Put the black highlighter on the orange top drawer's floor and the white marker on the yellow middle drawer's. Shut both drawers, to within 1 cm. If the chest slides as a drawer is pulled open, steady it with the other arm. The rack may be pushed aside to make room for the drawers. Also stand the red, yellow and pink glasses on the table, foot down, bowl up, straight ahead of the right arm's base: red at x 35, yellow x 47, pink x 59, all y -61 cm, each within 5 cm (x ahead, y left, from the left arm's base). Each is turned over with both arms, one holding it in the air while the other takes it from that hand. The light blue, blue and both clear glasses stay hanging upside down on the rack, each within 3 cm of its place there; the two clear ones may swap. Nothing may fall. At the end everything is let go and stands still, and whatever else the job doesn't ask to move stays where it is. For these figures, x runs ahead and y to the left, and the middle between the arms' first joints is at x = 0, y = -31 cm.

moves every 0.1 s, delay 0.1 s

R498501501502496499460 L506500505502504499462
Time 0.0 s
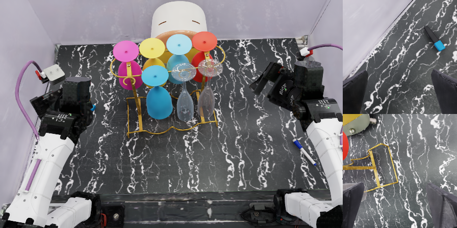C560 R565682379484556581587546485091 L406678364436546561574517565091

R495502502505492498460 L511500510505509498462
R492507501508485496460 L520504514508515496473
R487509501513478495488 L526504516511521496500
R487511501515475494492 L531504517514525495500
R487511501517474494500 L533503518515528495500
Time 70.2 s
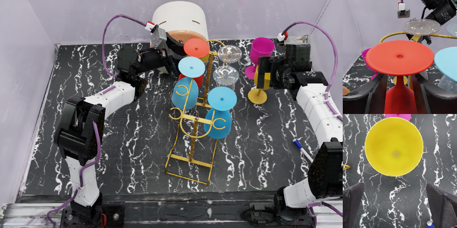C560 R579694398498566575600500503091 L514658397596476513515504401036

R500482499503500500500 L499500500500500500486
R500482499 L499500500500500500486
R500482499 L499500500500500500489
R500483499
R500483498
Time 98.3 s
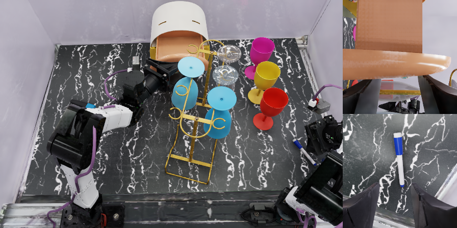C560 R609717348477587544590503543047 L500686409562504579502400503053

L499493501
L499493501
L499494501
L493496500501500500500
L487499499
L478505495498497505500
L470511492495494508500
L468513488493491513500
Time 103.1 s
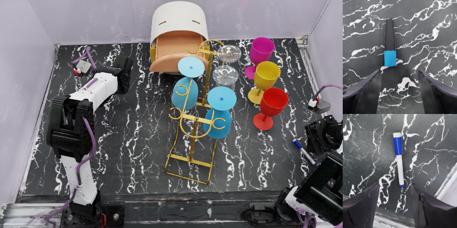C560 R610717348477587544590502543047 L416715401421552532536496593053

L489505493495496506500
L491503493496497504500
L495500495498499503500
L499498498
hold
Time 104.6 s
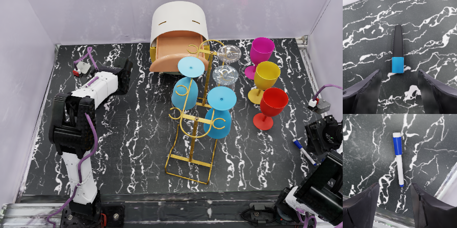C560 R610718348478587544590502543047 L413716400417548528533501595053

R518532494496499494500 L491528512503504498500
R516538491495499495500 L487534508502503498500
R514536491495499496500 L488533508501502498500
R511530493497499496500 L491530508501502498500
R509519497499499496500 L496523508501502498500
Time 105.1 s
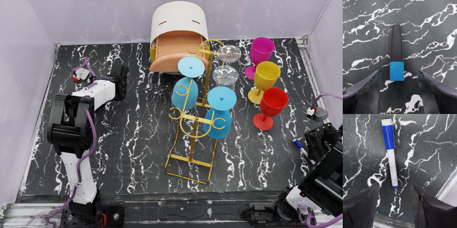C560 R614728345481590539590501543047 L409724401417547531535499594053

R505516496499499498500 L497524504499502498500
R502514496498500499500 L497523501498501497500
R500515495 L496524499497501497500
R498515494497500501500 L496524497496500498500
R497513494 L497523496495500498500
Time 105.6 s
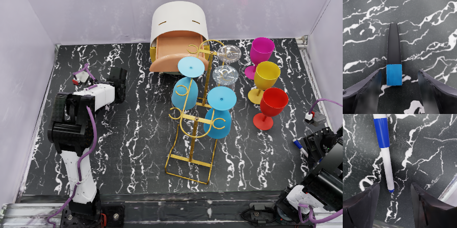C560 R616733343483591538590499543047 L408728402418547532535498594053

R497511494498500502500 L498521496495500498500
R496509494 L498518496496500498500
R497506495 L498515496496500498500
R497505496 L498514497497500498500
R497504497 L498514497497500498500
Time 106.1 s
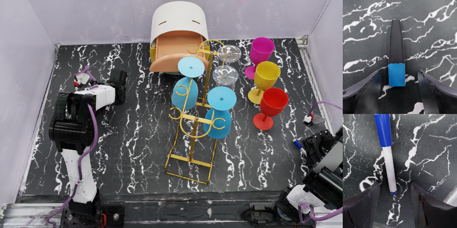C560 R615735342482591537590501543047 L407731401417547531535500594053

R497504497 L498514497497500498500
R496504497 L498514497497500498500
R497504497498500501460 L499512497497500498460
R498503498499500501460 L500508499498501498460
R499501499499500501466 L501503501499501498460
R499500500499500501492 L501501501500501499476
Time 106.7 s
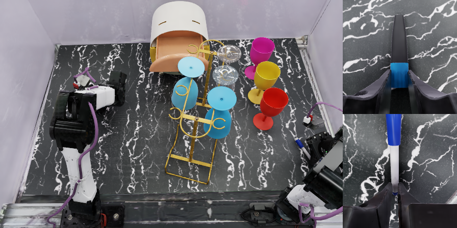C560 R615736342481592536590502543009 L406734400418549529535502594024

R499501499499500501492 L501501501500500499477
R499500499499500501492 L501500500500500499477
R499497499 L501497500
R499494499 L501494500
R499494500 L501494500
R500494501 L501495500
R500494501 L501495500
R501494501 L501495500
R501494501 L501495500
R501494501 L501495500
R501495502 L501495500
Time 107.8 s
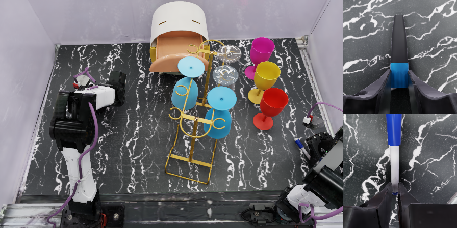C560 R614736341480592535590503543009 L406734401418549530535502594024

R502495503 L501495500
R502497502 L501495501
R503498502 L501495501
R502498501 L501495501
R502498502 L500496501
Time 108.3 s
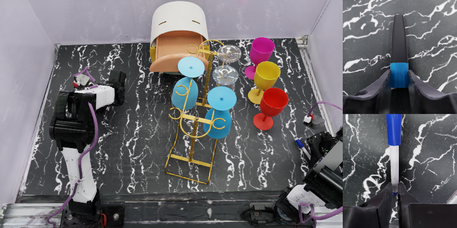C560 R615735341480592534590504543009 L407734400418550529535504593024

R501499502 L500496501
R501499501 L500496502
L500496502
L500496502
L500497502
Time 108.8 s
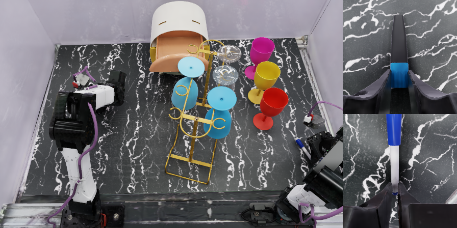C560 R615735341480592535590503543009 L407734400419551529536504593024

L500497502
L500497502
L500497502
L499497502
L500497502
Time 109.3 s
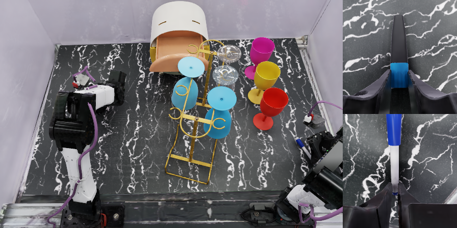C560 R615735342481592535590503543009 L407734400419551529535503593024

L500497502
L500498502
L499498501
L499498501
L499498501
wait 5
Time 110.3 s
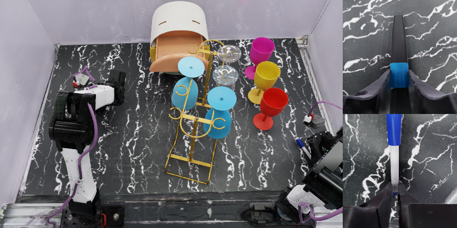C560 R615735342481592535590503543009 L407733400419550529535502594024

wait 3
R494494496499500502492 L502495498498502500490
R489488493497499504492 L503489497496503500490
R484471494499497504492 L508474500495507501490
R481456497502495503492 L512462502494512501490
R478441505509491500492 L522456507494519502490
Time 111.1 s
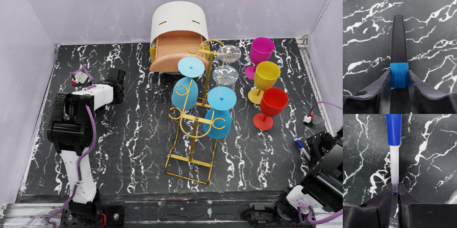C560 R613730340479592534590505543009 L407727401419549532538502593024

R471434509514487499492 L531454511494524501490
R466440510516485500492 L534465512494526501490
R465447509515485501492 L533477512493525500490
R467455509514486502492 L530486511493524500490
R469457511514486502492 L528491509492524500490
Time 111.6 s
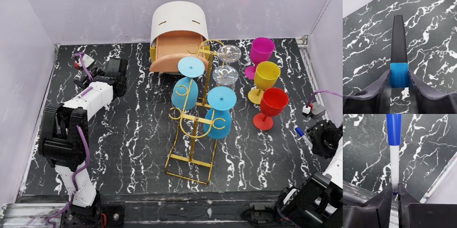C560 R606710342481587545584491553009 L416710404426546549557504582024

R470455513514486501492 L529492508493524500490
R470454514515486501492 L530492506493524500490
R470453516515486501492 L530493506493524500490
R470454516515486501492 L530494506493524500490
R470454517514486502492 L530495506493524500490
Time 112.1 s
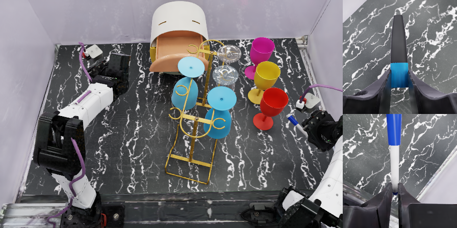C560 R597694345476580555576479562009 L424702407438547563573507567024

R477466513511489503492 L524500505494519500490
R477466514511489503492 L525498506495520500490
R475465515511489503492 L526496507495520499490
R470458518513486503492 L529492508496523499490
R476464516511489503492 L525493507497519499490
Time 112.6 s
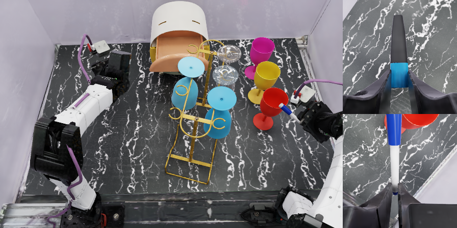C560 R589682349470573561566470569009 L430698407449550570584512553024

R476465516510490504492 L527489509498520499490
R475465517510489505492 L529487510498521498490
R470459520511486505492 L532484511498523498490
R476467517509489505492 L528486510499519498490
R475467517509488505492 L528486508498520499490
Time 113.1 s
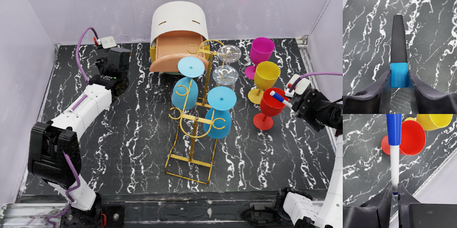C560 R581670354461566565556461573009 L436694409462551577592513537024

R474466518509488505492 L529487507497521499490
R469458522511485505492 L531486507497523500490
R475466518510488505492 L527489506498520499490
R475466519510488505492 L528488506498521499490
R474465520510487505492 L529487506497522499490
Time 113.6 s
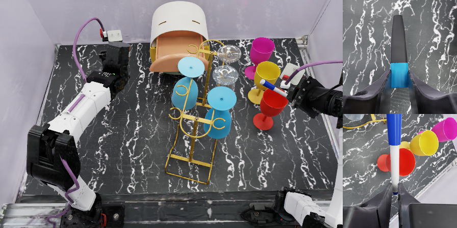C560 R573660358451560564546456577009 L442688410475552582597514521024

R469456524512484505492 L532484507497524500490
R466453526513483505492 L533482508498526500490
R466454525513483505492 L534484507497527500490
R470459522512485505492 L532489506497525501490
R475465520510487505492 L534488507497528501490
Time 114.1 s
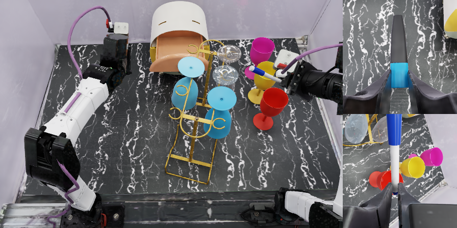C560 R564648365440553560534449579009 L449681412491552585599515501024

R480470518509489504492 L536489508496530502490
R484477514507492503492 L540490509496533502490
R488483511506494502492 L543492510496535503490
R492488507505496502492 L543500509495536504490
R494489507505496502492 L542505508494536504490
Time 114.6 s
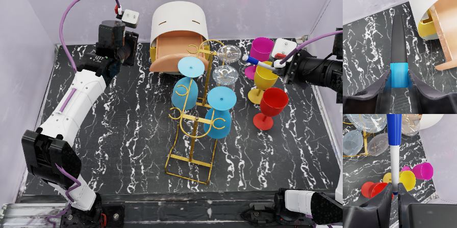C560 R559642368434549557529446579009 L459669414514551585595518474024

R494489507505496502492 L540506508495536504490
R494489507505496502492 L539505508496536504490
R495490507504497502492 L536506508497535505490
R496492505503498501492 L534507508497535505490
R497495503 L533510507497535505490
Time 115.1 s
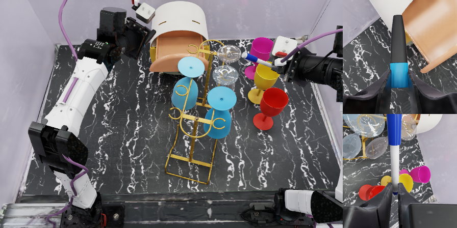C560 R558640370432546557528445578009 L470665416538553576580523444024

R498498501 L532513507497535504490
L530517506498535504490
L528520505498534504490
L523520502498528503490
L521519502498524502490
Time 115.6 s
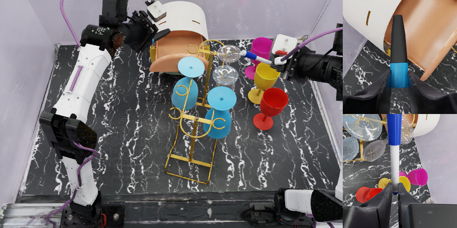C560 R557639370431545557527443578009 L477664419555556562557529423024

L518519503498522501490
L518516505498521500490
L515516508498517499490
L513517508497513498490
L511517508497510498490
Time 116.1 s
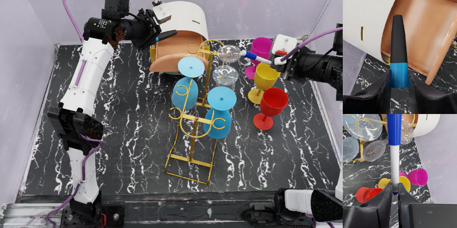C560 R557639370431545557527443578009 L481664420562557554542534416024

L510515506497509497490
L510514505497508497490
L509515503497508496490
L509515503496507496490
L509515504496507496490
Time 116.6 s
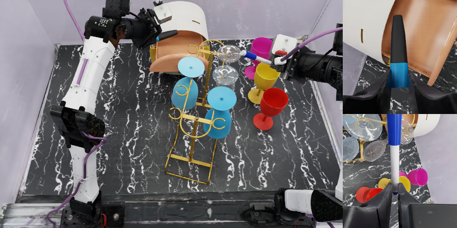C560 R557639370431545557527443578009 L481664421563557553540535415024

L509515504497507496490
L509514503497507497490
L508509502498506497490
L507503500499504497490
L505498499500503498490
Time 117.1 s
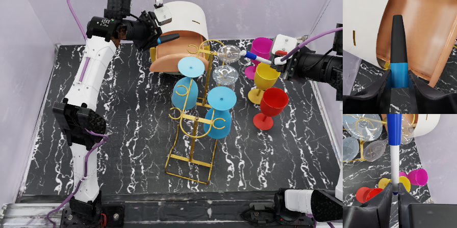C560 R557639370431545557527443578009 L483669422567558547536530412024

L502495499
L501494500
L500496500
L499497501
hold
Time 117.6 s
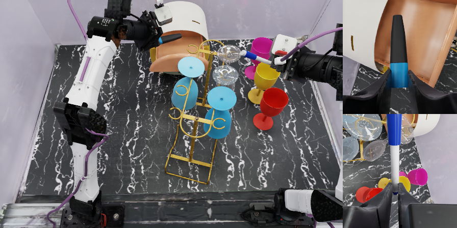C560 R557639370432545557527443578009 L484668422568557546535530411024

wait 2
L499502500
L499502500
L499503500
L502505504501500501490
L506508508503502502490
L511516516504502502490
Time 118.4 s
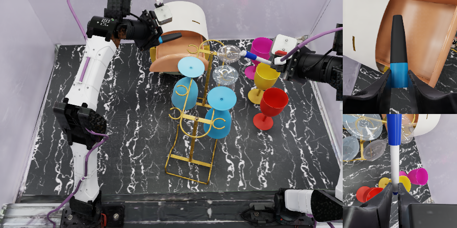C560 R557639370432545557528443578009 L484668422568556547535531412024

L516523523504503502490
L520528524503502502490
L520527523
L519516515
L518508511504501500490
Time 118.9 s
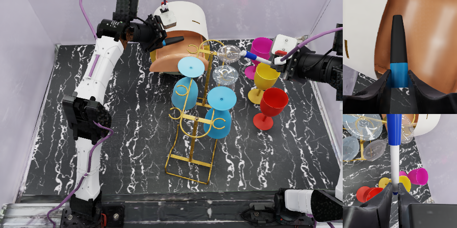C560 R557639370432545557528444578009 L487679429567558545533531411024

L516502509504500499490
L514502509504500499490
L513503508
L512505506
L512504505
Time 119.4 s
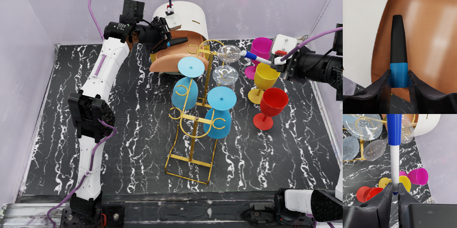C560 R557639370432545557528444578009 L490683432568558546532533411024

L512503504
L512504504
L512506503500500499490
L511508503
L510506502
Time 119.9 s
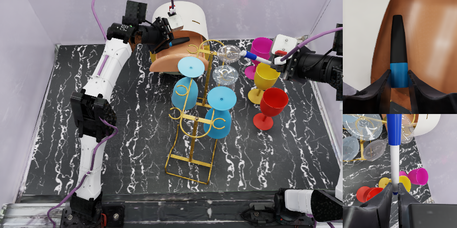C560 R557639370432545557528444578009 L491685434568557546532534411024

L509502501
L508497500
L508497498
L508497498500500499514
L508497498500500499510
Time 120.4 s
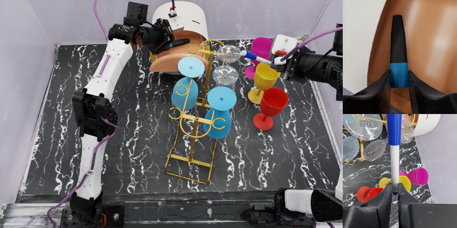C560 R557639370432545557528444578009 L492686434568558546532533411024

L507497499500500499509
L504499500
L501501501
L499503501
L498503501
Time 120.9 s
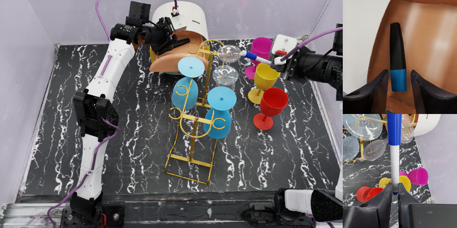C560 R557639370432545557528444578009 L494685434569556546532534411034

L499502500
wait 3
L495498497
L491495495499500501500
L486487487
L483478479497501500500
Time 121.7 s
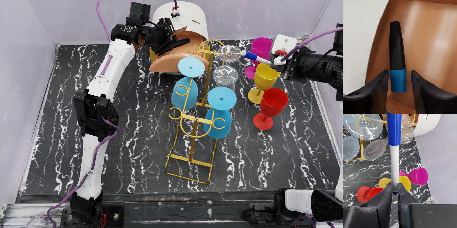C560 R557639370432545557528444578009 L494686434568557546532533411034

L477465472497499498500
L472450467497497495500
L472441466496493489500
L476438467495490484500
L481452469492487480500
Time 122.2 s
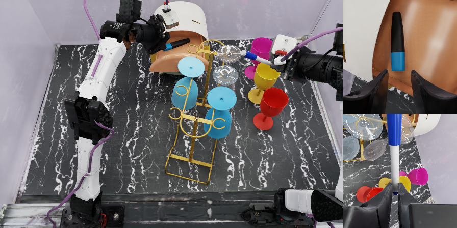C560 R557639370432545557528444578009 L487677429568556547538528412034

L486464474490485479500
L491476477489483478466
L495479479489483479466
L498484477490482479478
L498484477491481480500
